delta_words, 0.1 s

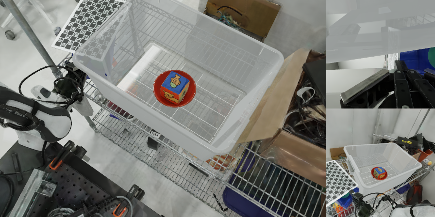R -273 763 537, 37 -1 93, -3 100 2, 3. Camera 903, 0 91 41, 100 0 0

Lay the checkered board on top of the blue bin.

R right 6 down 3 away 12 tipaway 0 close 2
